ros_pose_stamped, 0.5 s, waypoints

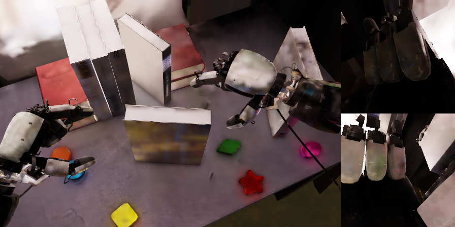R 438 -192 174, 2 77 -63, -81 -35 -46, 98, tips 32 135 72, 36 9 81, 25 77 8, 41 75 -4, 54 73 -18. L 461 93 205, -29 -95 -12, 87 -32 39, 77, tips 33 -122 80, 32 -19 84, 24 -73 13, 39 -71 1, 54 -71 -12. Camera 176 39 738, 43 -20 -88, -42 -91 0
right_pose: {position: {x: 0.4375, y: -0.1917, z: 0.1739}, orientation: {x: -0.801, y: 0.418, z: 0.188, w: 0.385}}
right_gripper: {position: 0.0980}
right_thumb: {thumb_x: 0.0324, thumb_y: 0.1349, thumb_z: 0.0723}
right_index: {index_x: 0.0362, index_y: 0.0089, index_z: 0.0807}
right_middle: {middle_x: 0.0251, middle_y: 0.0766, middle_z: 0.0077}
right_ring: {ring_x: 0.0413, ring_y: 0.0746, ring_z: -0.0039}
right_little: {little_x: 0.0543, little_y: 0.0727, little_z: -0.0176}
left_pose: {position: {x: 0.4606, y: 0.0928, z: 0.2046}, orientation: {x: 0.679, y: 0.317, z: -0.444, w: 0.492}}
left_gripper: {position: 0.0771}
left_thumb: {thumb_x: 0.0330, thumb_y: -0.1218, thumb_z: 0.0796}
left_index: {index_x: 0.0325, index_y: -0.0191, index_z: 0.0838}
left_middle: {middle_x: 0.0239, middle_y: -0.0730, middle_z: 0.0131}
left_ring: {ring_x: 0.0394, ring_y: -0.0714, ring_z: 0.0011}
left_little: {little_x: 0.0535, little_y: -0.0712, little_z: -0.0121}

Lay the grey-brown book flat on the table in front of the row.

right_pose: {position: {x: 0.4375, y: -0.1916, z: 0.1742}, orientation: {x: -0.801, y: 0.418, z: 0.188, w: 0.386}}
left_pose: {position: {x: 0.4374, y: -0.0119, z: 0.2637}, orientation: {x: 0.773, y: 0.430, z: -0.354, w: 0.305}}
left_gripper: {position: 0.0732}
